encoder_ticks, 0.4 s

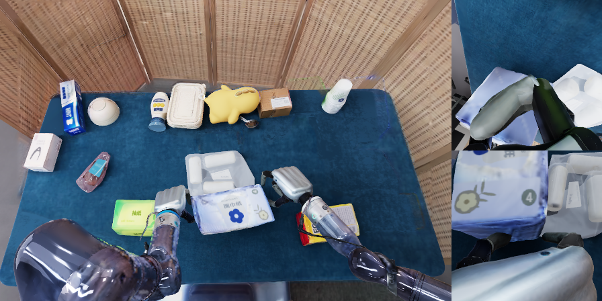R joints 29 -76 34 -106 -39 28 -40, 399 -143 120, -14 58 -80, 97 24 1, 43, tips 1 91 123, -5 128 145, -20 74 102, -28 70 78, -43 71 65. L joints -124 -81 18 -116 -44 50 -2, 348 83 109, -8 -58 -81, 87 35 -34, 43, tips 3 89 124, 19 131 143, 28 80 100, 37 74 77, 49 74 66. Camera 229 -12 854, 39 -1 -92, 0 -100 1
2380,1183,2439,842,1609,2367,1591,43,1,91,123,-5,128,145,-20,74,102,-28,70,78,-43,71,65,634,1124,2258,726,1550,2612,2020,43,3,89,124,19,131,143,28,80,100,37,74,77,49,74,66

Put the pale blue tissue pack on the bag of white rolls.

2424,1171,2439,871,1638,2357,1596,42,1,91,124,-5,128,145,-20,74,102,-28,70,78,-43,71,65,658,1142,2271,770,1572,2573,2048,42,3,89,124,19,131,143,28,80,100,37,74,77,49,74,66
